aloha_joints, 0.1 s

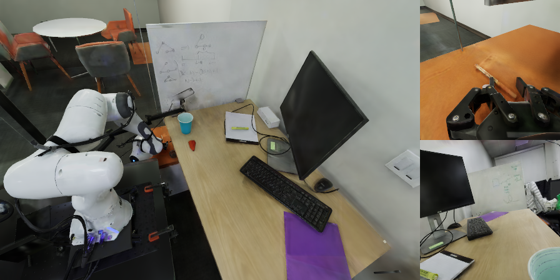R joints 81 81 -7 -93 -153 125 2, 258 594 -207, 56 71 -42, 78 -62 0, 49. Camera 250 -332 800, 26 62 -74, 94 -32 7
[1.416, 1.412, -0.124, -1.620, -2.663, 2.187, 0.029, 0.55]

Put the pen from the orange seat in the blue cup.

[1.421, 1.419, -0.129, -1.609, -2.659, 2.193, 0.033, 0.09]
